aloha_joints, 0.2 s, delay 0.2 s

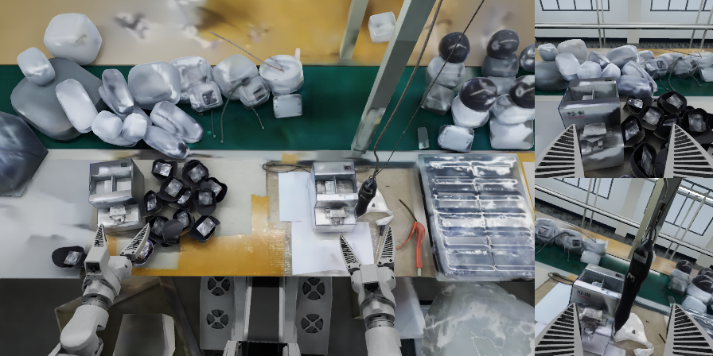R joints -154 5 6 -167 -20 -24 16, 371 -259 236, 94 1 -35, 13 -94 33, 119. L joints 160 26 -42 -150 -51 20 7, 369 407 186, 89 4 -45, 5 -100 1, 119. Camera 73 -6 1263, 40 2 -92, 5 -100 0
[2.787, 0.456, -0.739, -2.616, -0.897, 0.340, 0.127, 0.99, -2.693, 0.080, 0.105, -2.923, -0.358, -0.417, 0.281, 0.99]

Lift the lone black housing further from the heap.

[2.732, 0.396, -0.853, -2.474, -1.031, 0.396, -0.034, 0.99, -2.693, 0.080, 0.105, -2.923, -0.358, -0.417, 0.281, 0.99]
